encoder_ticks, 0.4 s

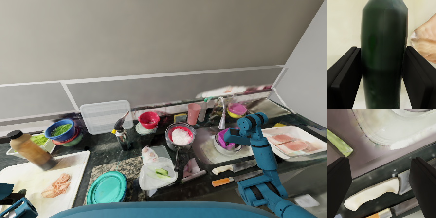R joints 138 -85 73 94 12 -125 -149, 506 -449 160, 25 -6 -97, -23 -97 0, 50. L joints -100 -65 34 -97 -32 127 13, 255 729 62, 23 -29 -93, 44 -82 36, 32. Torso joints 414. Base. Camera 57 3 763, 81 -2 -58, -1 -100 1
3613,1077,2884,3120,2179,622,356,50,909,1307,2429,947,1688,3494,2191,32,414,0,0,2048

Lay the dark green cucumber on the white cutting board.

3613,1077,2884,3120,2179,622,356,50,880,1274,2399,998,1777,3459,2277,26,414,0,0,2048
